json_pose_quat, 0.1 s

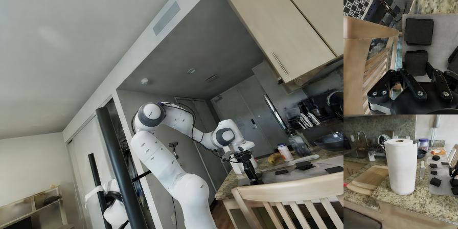R 377 29 31, 0 0 -100, 80 60 0, 49. Camera -203 -599 346, 41 89 22, 87 -31 -38
{"arm": {"position": [0.377, 0.029, 0.031], "rotation": [0.002, -0.447, -0.895, 0.000], "gripper": 0.049}}

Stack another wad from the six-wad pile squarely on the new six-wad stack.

{"arm": {"position": [0.377, 0.029, 0.030], "rotation": [0.004, -0.443, -0.896, 0.001], "gripper": 0.038}}
